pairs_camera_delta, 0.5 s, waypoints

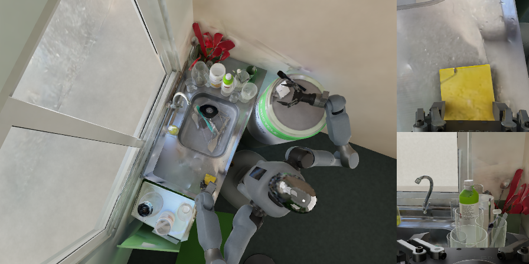R 469 -228 1220, -92 -25 29, 29 -95 13, 103. L 67 343 1406, 11 -9 99, 87 49 -5, 62. Camera 1454, -1 -13 -99

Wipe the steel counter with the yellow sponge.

L: position x=-6 y=+62 z=-6 rotation rx=-0.8 ry=+1.0 rz=+0.1 grip=-19
